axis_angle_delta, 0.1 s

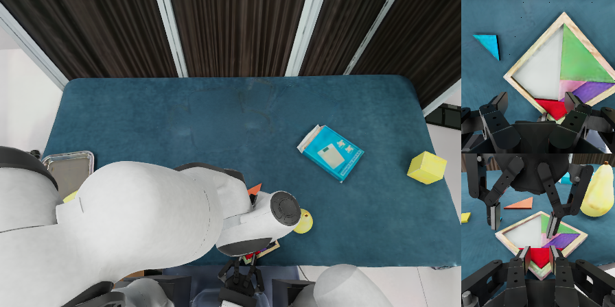R 133 -47 25, 87 -25 -42, -27 -96 1, 27. L 188 -37 38, -8 21 -97, -30 -94 -18, 74. Camera 103 -9 866, 40 2 -91, 3 -100 -1

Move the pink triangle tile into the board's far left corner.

right position: -1.1 -0.1 -2.8; rotation: 0.22 0.97 -0.09 4.8; gripper: 2.7
left position: 0.0 0.0 -0.5; rotation: -0.41 0.45 0.80 0.1; gripper: 7.4
